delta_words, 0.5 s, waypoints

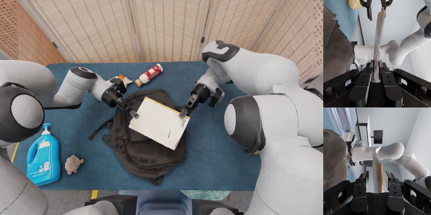R 63 671 259, -62 -1 -78, 1 -100 1, 32. L -136 672 265, 78 0 -62, 0 -100 0, 7. Camera 856, -3 91 41, 100 4 0

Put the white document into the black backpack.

R right 1 down 1 tipaway 0 open 17 L left 2 up 1 near 1 tipnear 1 close 7
